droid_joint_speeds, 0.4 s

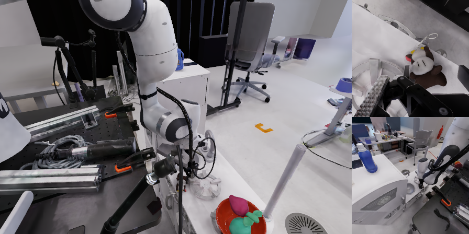R joints 1 78 -1 -94 -23 162 -11, 496 0 43, -15 -15 -98, -57 82 -3, 74. Camera 301 -487 701, 29 78 -55, 94 -34 0

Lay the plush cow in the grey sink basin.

[0.00, 0.02, 0.00, 0.02, 0.00, 0.00, 0.00, 0.16]
